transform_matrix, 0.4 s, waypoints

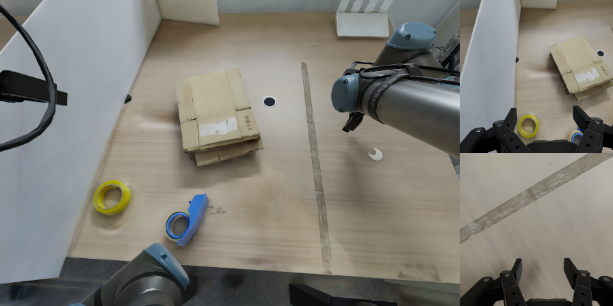R 594 -335 59, 0 0 -100, 88 -47 0, 66. L 373 361 414, 48 1 -88, -2 -100 -2, 88. Camera 155 15 677, 44 7 -89, 7 -100 -5
right matrix: 0.466 0.885 -0.001 0.594 0.885 -0.466 -0.003 -0.335 -0.003 0.001 -1.000 0.059; gripper: 0.066
left matrix: 0.876 -0.021 0.482 0.373 -0.026 -1.000 0.005 0.361 0.482 -0.017 -0.876 0.414; gripper: 0.088

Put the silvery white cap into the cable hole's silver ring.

right matrix: 0.724 0.690 -0.001 0.508 0.690 -0.724 0.002 -0.433 0.000 -0.002 -1.000 0.028
